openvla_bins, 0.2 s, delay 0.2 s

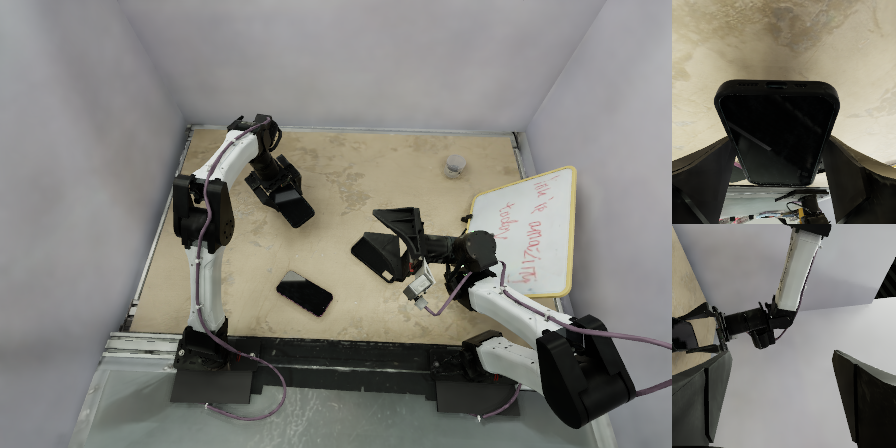R 78 9 711, -99 -9 -9, 12 -49 -86, 87. L -140 -73 996, 20 46 87, 78 -61 14, 75. Camera 910, -1 -49 -87

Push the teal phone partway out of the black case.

128 128 128 128 128 128 254 136 129 110 136 148 131 99
